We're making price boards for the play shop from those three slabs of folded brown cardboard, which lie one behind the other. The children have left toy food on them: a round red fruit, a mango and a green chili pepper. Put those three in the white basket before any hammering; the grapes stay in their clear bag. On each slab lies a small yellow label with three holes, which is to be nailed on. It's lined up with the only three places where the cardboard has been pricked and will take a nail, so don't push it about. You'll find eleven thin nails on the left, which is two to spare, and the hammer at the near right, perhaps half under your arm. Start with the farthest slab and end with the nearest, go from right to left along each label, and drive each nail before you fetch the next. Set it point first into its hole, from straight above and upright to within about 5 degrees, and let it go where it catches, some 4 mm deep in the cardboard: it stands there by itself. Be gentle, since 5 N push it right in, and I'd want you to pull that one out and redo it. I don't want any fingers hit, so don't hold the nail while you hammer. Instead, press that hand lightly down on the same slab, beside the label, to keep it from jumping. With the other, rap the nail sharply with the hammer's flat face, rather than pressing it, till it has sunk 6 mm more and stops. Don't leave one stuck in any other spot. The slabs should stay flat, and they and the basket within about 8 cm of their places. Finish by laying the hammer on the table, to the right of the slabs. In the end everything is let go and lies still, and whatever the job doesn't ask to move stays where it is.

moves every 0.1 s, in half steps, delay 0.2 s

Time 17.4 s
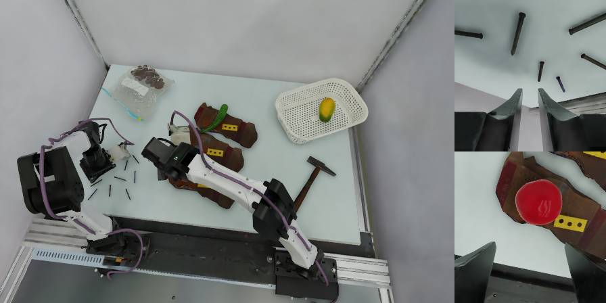C562 R468703340493586551600503509085 L382731344482598494559506420019

R505518506503504490500
R505518508503504490500
R507518507503504490500
R507518505501504490500
R508514501501504492500
R506504499
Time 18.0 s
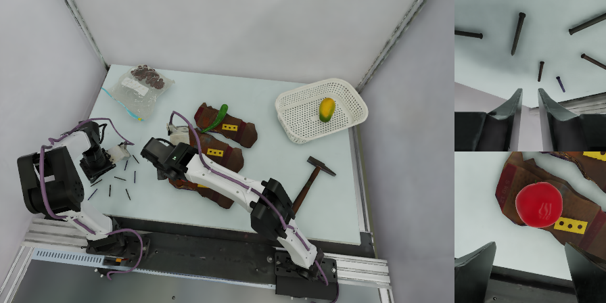C562 R468705341495585552600501508085 L382731344482598494559506420019

R504498498
R502496500
R502496500
hold
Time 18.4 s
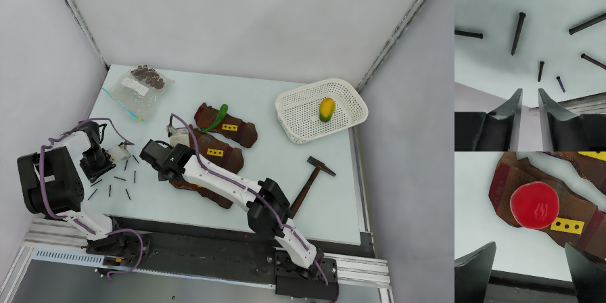C562 R469706341498585552600498507085 L382731344482598494559506420019

R500496500
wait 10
R493508513500498504500
R487518526503496508500
R486544538503494510500
R489568547503494508500
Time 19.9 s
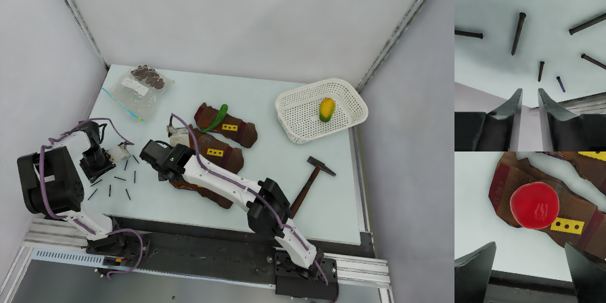C562 R468706341497585553600499507085 L382731344482598494559506420019

R495578551501496506500
R493578551
R494576537498496500500
R498582524495496494500
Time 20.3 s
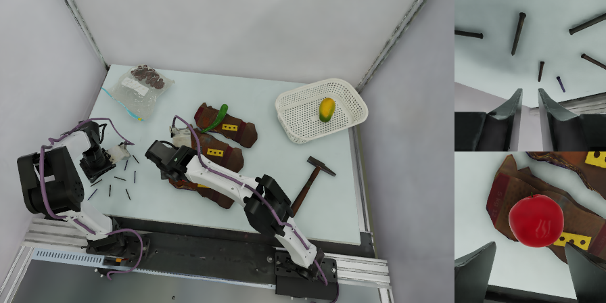C562 R468713346495584554600501507085 L382731344482598494559506420019

R505578512493496491500
R513572507491498489500
R511558505493498491500
R507550505493498493500
